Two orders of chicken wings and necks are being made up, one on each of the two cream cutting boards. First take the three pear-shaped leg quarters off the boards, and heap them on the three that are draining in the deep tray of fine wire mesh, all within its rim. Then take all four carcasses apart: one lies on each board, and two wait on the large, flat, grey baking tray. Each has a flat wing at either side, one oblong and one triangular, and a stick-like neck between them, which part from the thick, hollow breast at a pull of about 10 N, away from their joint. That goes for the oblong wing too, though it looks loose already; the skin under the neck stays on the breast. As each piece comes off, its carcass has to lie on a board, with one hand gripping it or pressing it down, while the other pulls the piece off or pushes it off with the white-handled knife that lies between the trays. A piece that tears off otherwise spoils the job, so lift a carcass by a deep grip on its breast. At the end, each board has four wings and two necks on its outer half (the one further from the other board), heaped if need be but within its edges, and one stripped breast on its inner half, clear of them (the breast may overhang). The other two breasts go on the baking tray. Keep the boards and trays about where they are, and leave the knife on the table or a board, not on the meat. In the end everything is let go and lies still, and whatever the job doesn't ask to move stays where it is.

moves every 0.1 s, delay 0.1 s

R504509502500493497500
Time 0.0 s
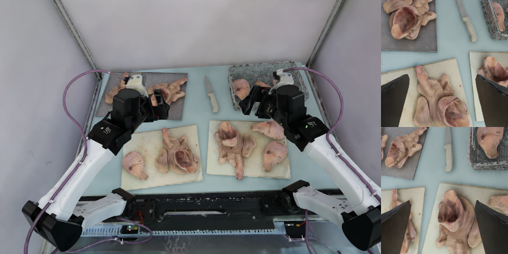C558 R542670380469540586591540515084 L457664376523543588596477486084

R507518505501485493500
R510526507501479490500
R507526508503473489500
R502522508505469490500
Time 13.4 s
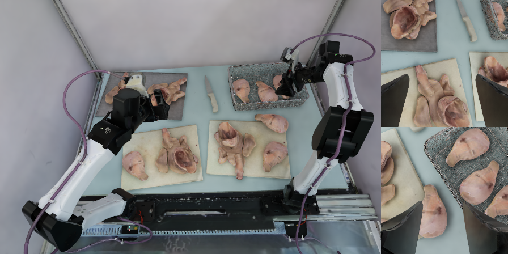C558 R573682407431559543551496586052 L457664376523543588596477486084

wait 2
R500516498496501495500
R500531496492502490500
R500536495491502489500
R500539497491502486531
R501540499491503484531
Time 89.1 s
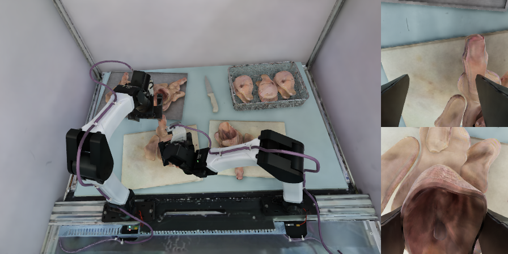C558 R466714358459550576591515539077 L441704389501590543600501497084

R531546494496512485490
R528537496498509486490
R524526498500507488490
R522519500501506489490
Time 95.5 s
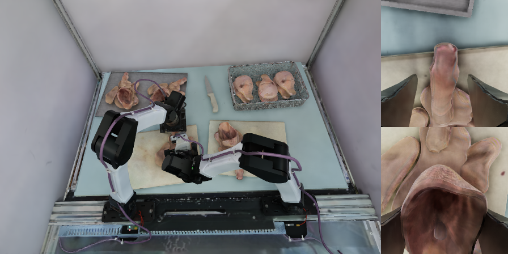C558 R474730356475556579596505527076 L465731390498590543600501502063

R511523485492495492490
R511523485492495492490
R511523485492495492490
R511523485492495492490 L500500500500500500460
R511523485492495492490 L500500500500500500460
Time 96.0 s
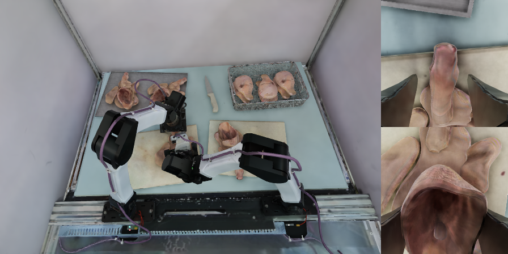C558 R474730356475556579596505527076 L465731390498590543600501502051

R511523485492495492490 L500500500500500500461
R511523485492496492490 L499500499499500500481
R511523485492496492490 L499500499499500500481
R511523486492496492490 L500500499499501500481
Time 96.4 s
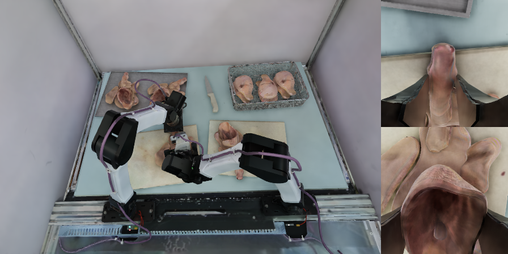C558 R474730356475556579596505528076 L465731390498590543600501502031

R511524483491495491490 L502491515506499499490
R511525482491494491490 L503483531513497498490
R510528477489493491490 L504472549521495496490
R510530472488492490490 L505460567528493494490
R510532468486490489490 L503440591541488491490
R510534464485489489490 L502420615553484488490
R511526479490494491490 L503427598545487490490
R513518494495499493490 L502451552524493494490
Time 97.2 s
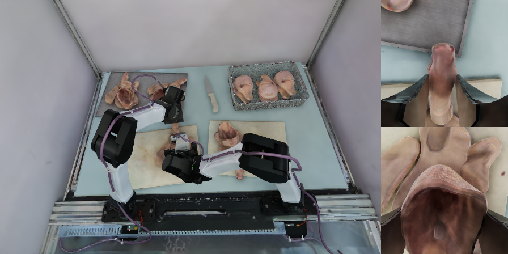C558 R474730356475556579596505528076 L465723406498577564599495509031

R513519494495498493490 L502475518509498498490
R512519493495498493490 L501486506504500499490
R512519492494498493490 L501486506504500499490
R512519491494498492490 L501486506504500499490
R512519491494498493490 L501486506504500499490
R511519491494498493490 L501486506504500499490
R511519491494498493490 L502486506504500499490
R511519491494498493490 L502487506504500499490
R511519491494498493490 L502487506504500498490
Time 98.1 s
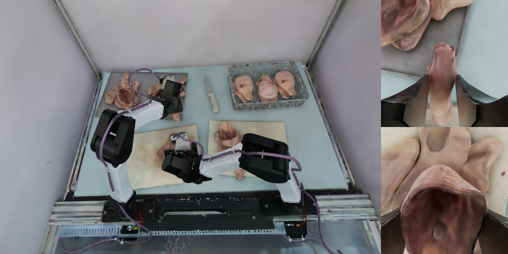C558 R474730356475556579596505528076 L465717414497569572599491513031

R511519491494498493490 L502488505503500498490
R511519491494498493490 L501490504503500499490
R511519491494498493490 L501491503
R511519491494498493490 L501493502
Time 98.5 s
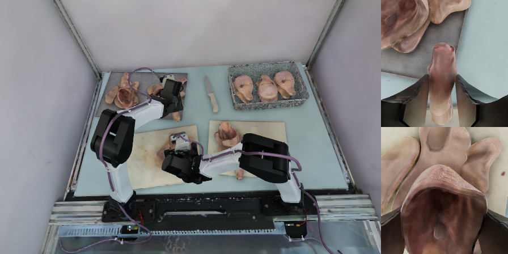C558 R474730356475556579596505528076 L465716415497568573599491513031

R511519491494498493490 L501495501
R511519491494498493490 L500497501
R511519491494498493490
R511519491494498493490
